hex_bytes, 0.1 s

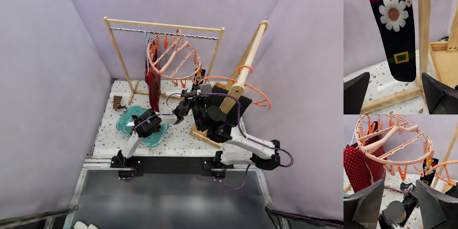R 96 494 408, -17 -13 98, 98 -1 17, 51. L 156 772 621, 41 -16 90, 91 14 -39, 86. Camera 973, 1 87 49, 100 -1 0

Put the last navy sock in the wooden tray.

80080080080080080068780380082C82D8297C8009
